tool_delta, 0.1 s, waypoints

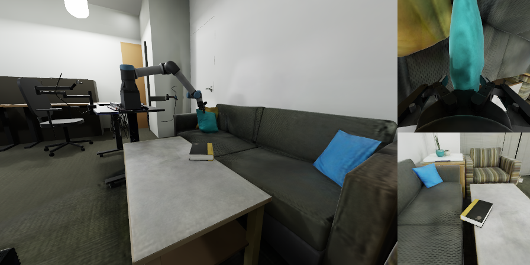R 39 219 1778, 15 91 -39, 52 -41 -75, 85. Camera 422, 0 24 97, 100 0 0

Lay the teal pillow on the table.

R500501492500500500460
